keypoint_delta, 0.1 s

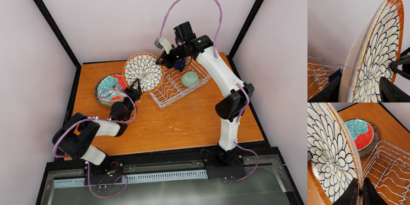R 8 565 572, -73 64 25, 42 12 90, 5. L -105 633 501, 28 -24 93, 52 -78 -35, 40. Camera 883, -2 86 52, 100 3 0

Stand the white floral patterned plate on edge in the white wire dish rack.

R509476512496489515490483508 L485528477483531519487530500
